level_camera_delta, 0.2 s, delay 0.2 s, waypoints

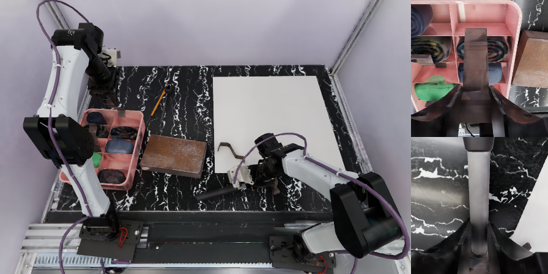R 167 832 298, -38 92 -1, -23 -8 97, 17. L -326 631 518, 0 97 23, 100 1 -8, 30. Camera 852, -1 86 51, 100 1 0

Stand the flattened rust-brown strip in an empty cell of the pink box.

R509504483491502496483 L504500499500500498470
